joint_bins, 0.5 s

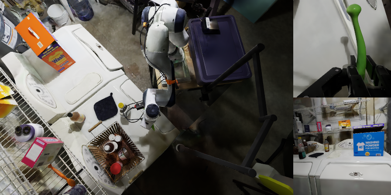R joints 32 19 36 -119 -16 134 -22, 228 533 85, 2 -1 -100, -98 -18 -1, 18. Camera 272 660 1192, -4 -25 -97, -99 14 0

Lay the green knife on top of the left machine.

138 163 115 163 113 125 127 0
